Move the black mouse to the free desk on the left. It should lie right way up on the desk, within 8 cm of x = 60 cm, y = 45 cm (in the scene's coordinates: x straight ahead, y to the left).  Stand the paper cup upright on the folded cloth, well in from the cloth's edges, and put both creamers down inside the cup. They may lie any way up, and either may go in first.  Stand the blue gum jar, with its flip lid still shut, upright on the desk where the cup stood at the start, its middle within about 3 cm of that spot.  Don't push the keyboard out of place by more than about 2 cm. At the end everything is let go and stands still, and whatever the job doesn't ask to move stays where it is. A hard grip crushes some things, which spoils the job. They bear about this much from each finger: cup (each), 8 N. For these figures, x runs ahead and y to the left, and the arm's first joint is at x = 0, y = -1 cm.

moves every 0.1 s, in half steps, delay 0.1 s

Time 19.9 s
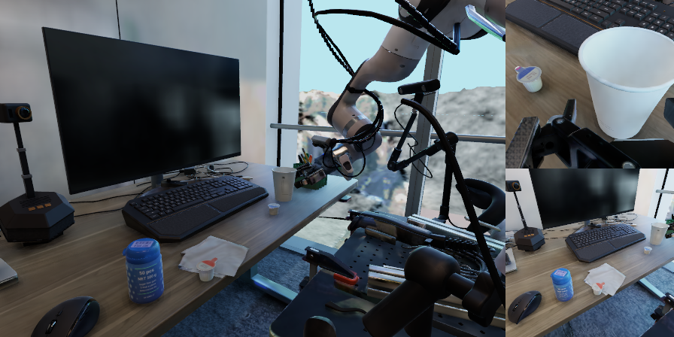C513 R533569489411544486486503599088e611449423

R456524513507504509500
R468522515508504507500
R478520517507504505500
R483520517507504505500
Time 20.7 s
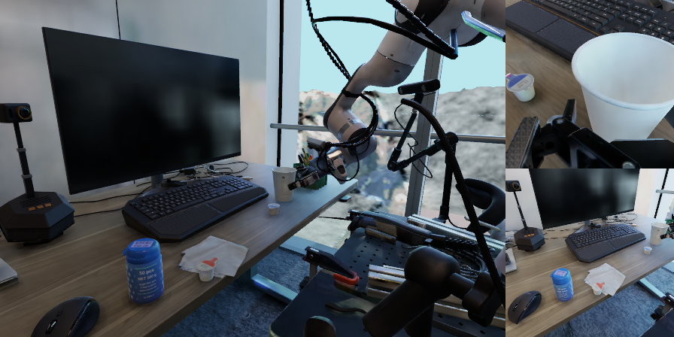C513 R528571490410541487486501599088e610452424

R493510506
R496502505
R499496502
R502494501
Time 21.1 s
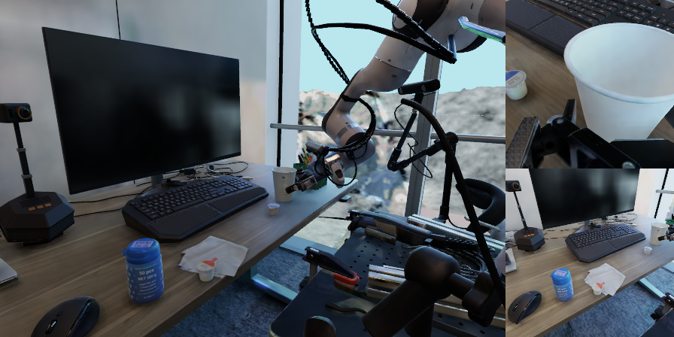C513 R527573491409541488487500599088e610455425

R503494499
R503496497
R501496496
R502496494
R502496494
R502496494
R502496494
R505498493500500500488
R508498490500500500488
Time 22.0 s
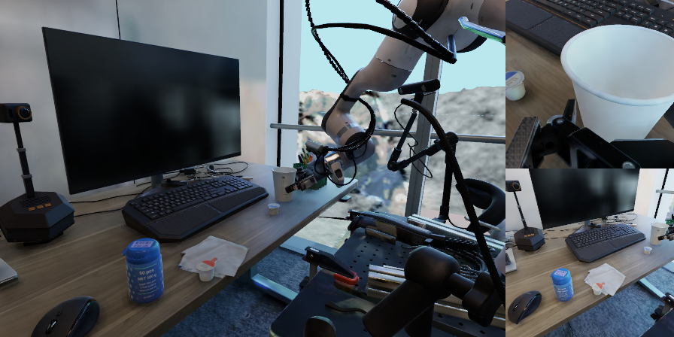C513 R527573491409541488487500599086e610454425

R508498490500500500490
R507498492
R508482490
R511468487
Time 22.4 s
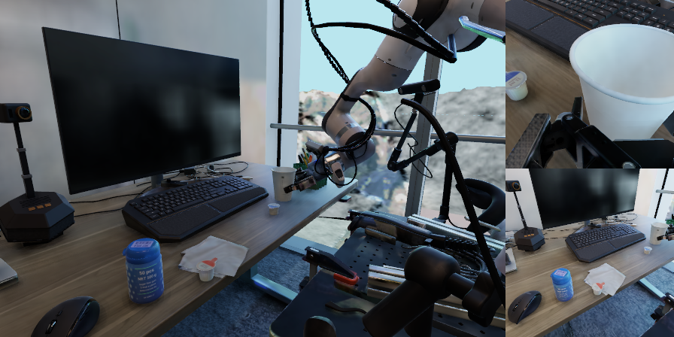C513 R527573490409541488487500599076e610453424

R511442487
R511422489
R509408493
R505402493
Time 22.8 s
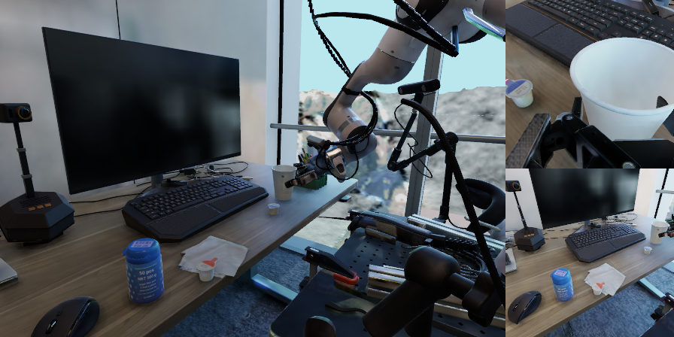C513 R528565490410541489487498599076e610447422

R500412485
R492426476493498502500
R478448451493496502500
R466466433493494502500
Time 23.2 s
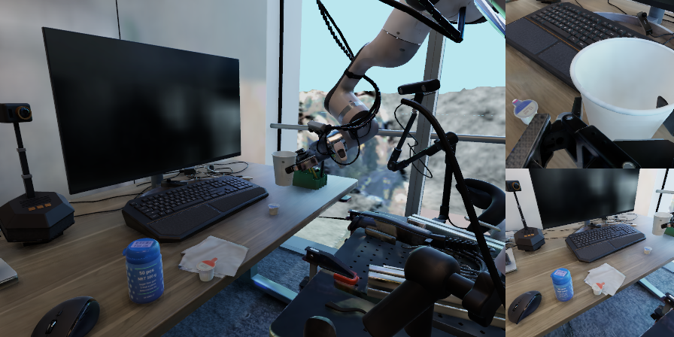C513 R527554489410541489487497599076e611439417

R455484407493490502500
R446496391496488500500
R440502380498486499500
R439506375500484500500
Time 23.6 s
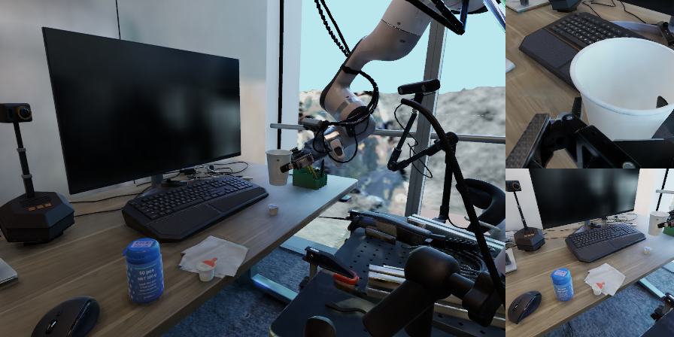C513 R520553474410540483481500598076e608435414

R438506373501482498500
R440506373503480499500
R441506376503480499500
R440504378502480501500
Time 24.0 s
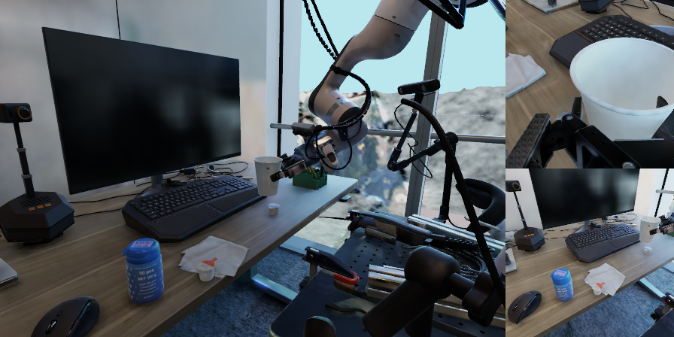C513 R510555454413540473471501596076e604432411

R440504378502480501500
R440504380504480501500
R437504381504480501500
R437504381504478501500
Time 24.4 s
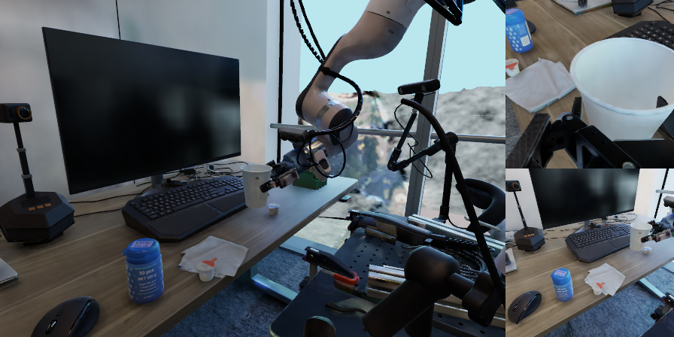C513 R501557435416540464461501592076e599431408

R436504383502480501500
R434504384502480501500
R434504384502482501500
R432506383504482501500
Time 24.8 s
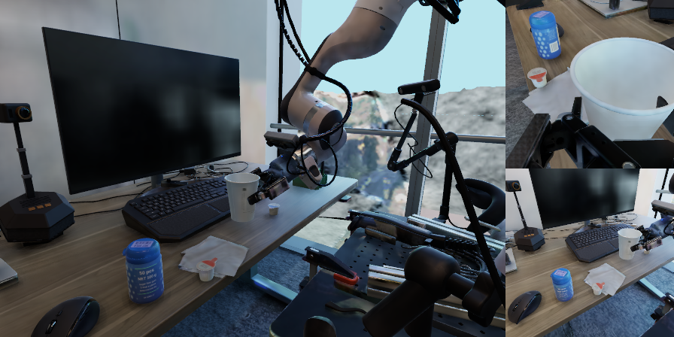C513 R492558416421541455451502587076e593431405

R433508390503484503500
R433510397501486503500
R438518416501490503500
R445526431501492503500
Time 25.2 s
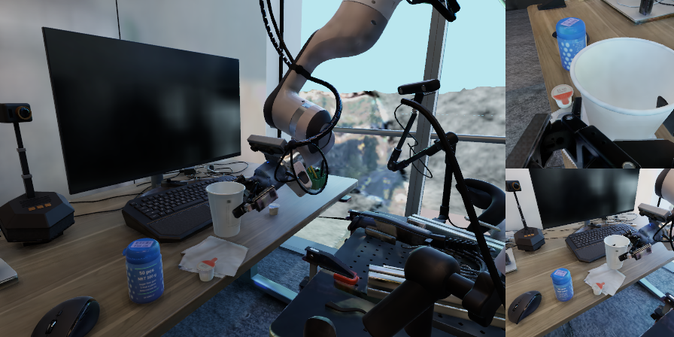C513 R484560398425542449444501583076e587431402

R458538460500496504500
R466546482
R471548502
R473546513498502506500
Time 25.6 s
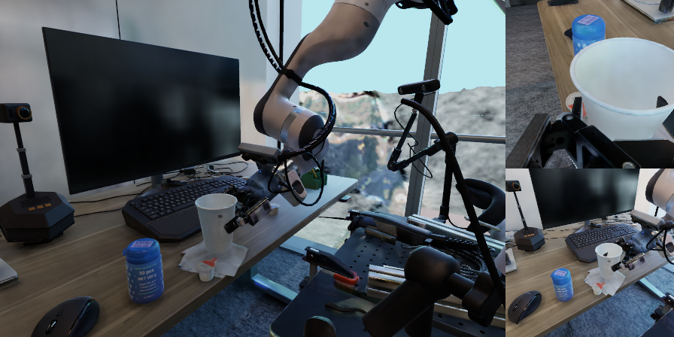C513 R482565390427543447442501581076e583434402

R474544516498502506500
R478542517500502506500
R478530517
R477520515
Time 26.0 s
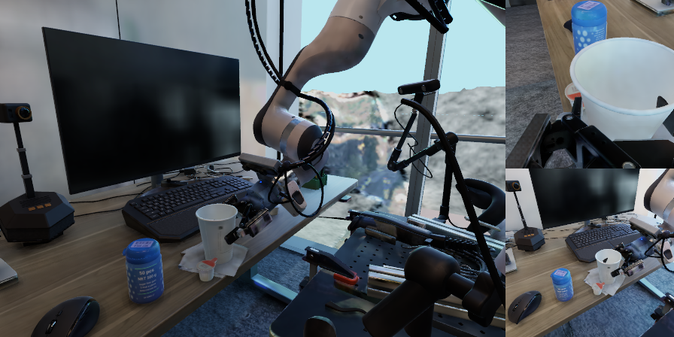C513 R482570390427542447442501581076e582438405

R475510514500502504512
R475504514500502504512
R477502515500500504510
R477502515
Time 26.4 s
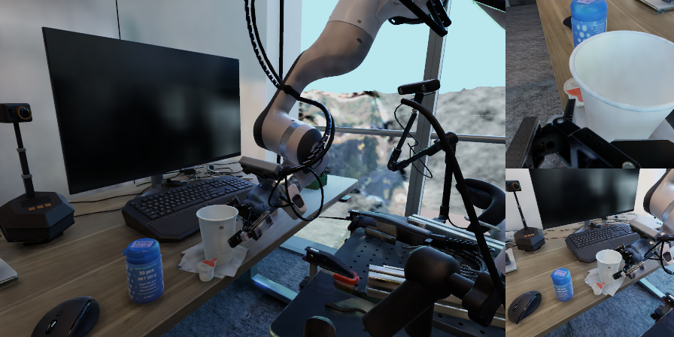C513 R482571391426542447442501582089e581439405

R479504511
R485506505
R492506499
R499504497
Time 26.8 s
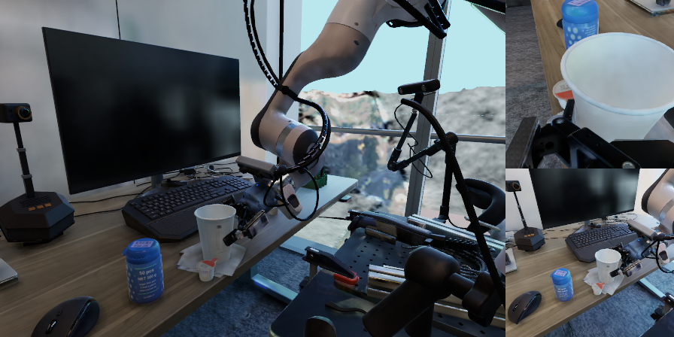C513 R479571392425541448443500582089e581441406

hold
R504496500
R504494500
R503494499
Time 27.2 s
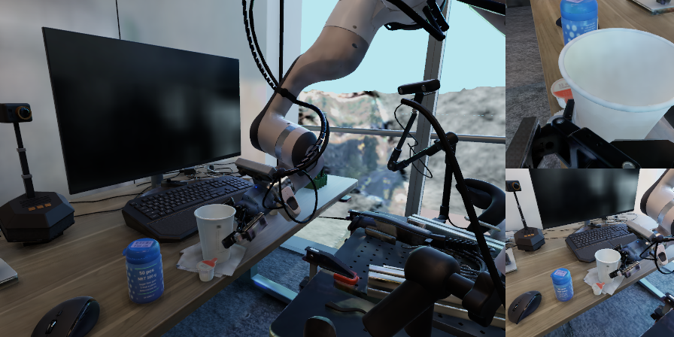C513 R479572392425541448443500582089e580442406

R503494497
R503494497
R504496500
R504496500
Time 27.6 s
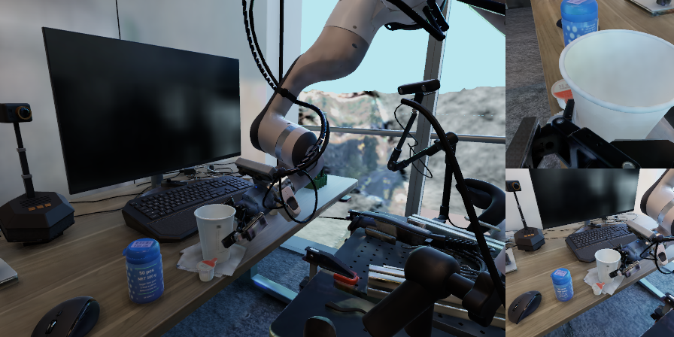C513 R479572392425541447442500582089e580442406

R504496500
R503496499
R503496499
R519486507
R534476513
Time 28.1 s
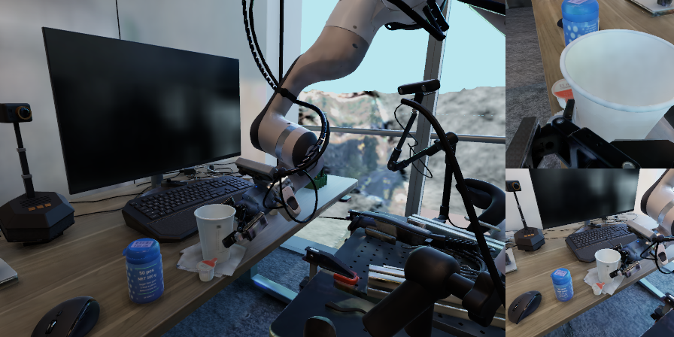C513 R479571393426541447442499581089e581440406

R554468521
R568462529
R576452530
R578446526
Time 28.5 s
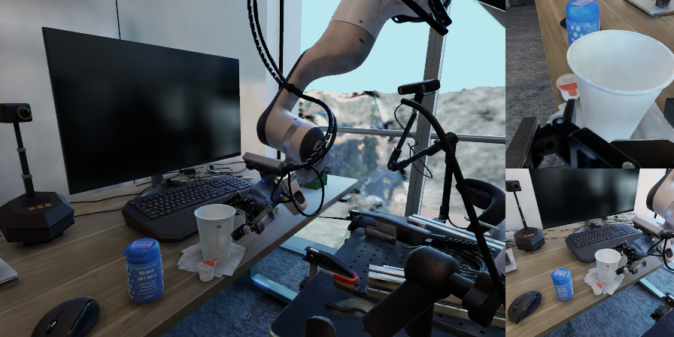C513 R486568397426541447441498581089e585437405

R563426516
R546408507495502496500
R520402493498502493500
R502404484503502488500
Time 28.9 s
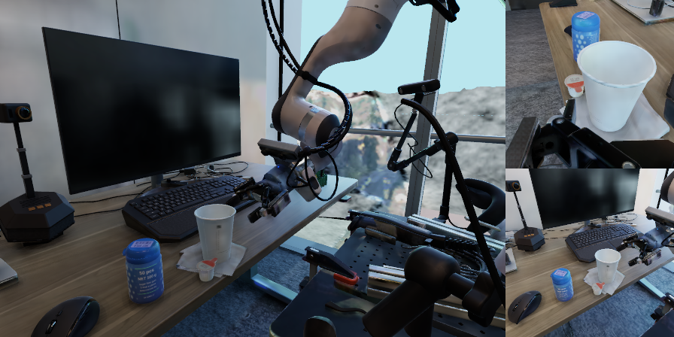C513 R492558400425540447442498581089e590428401

R478424463511500478500
R461444446517500468500
R446470434526498456500
R439486425532498450500
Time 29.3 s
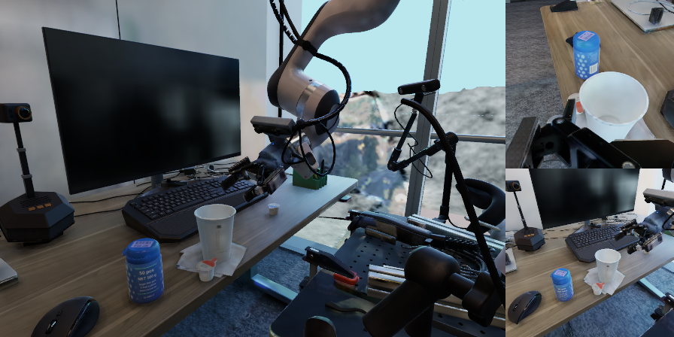C513 R487548395430550449441499580089e591420390

R440496429535500449500
R440500438537502450500
R445504455532504457500
R448506467530506462500
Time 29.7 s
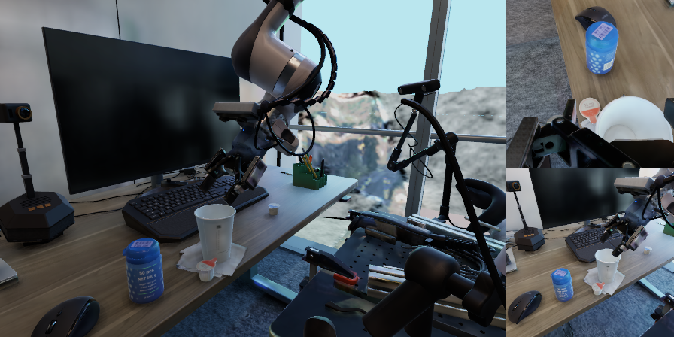C513 R479547383449575458437500578089e585415377

R453510477526506465500
R456512481526506467500
R454512480525506469500
R450512474524506471500
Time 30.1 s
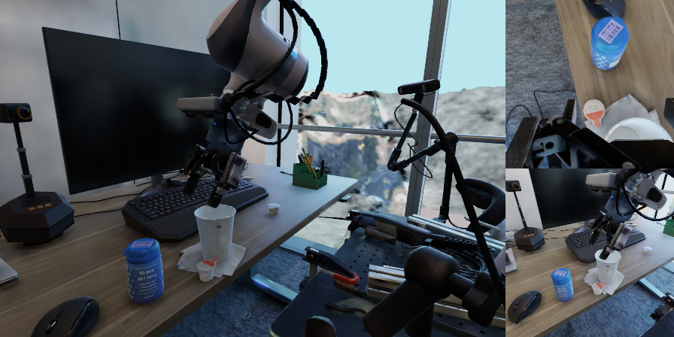C513 R474547378464588470436501577089e581415369

R447516471524506471500
R445520466524504471500
R440524461523504468500
R436528460523502468500
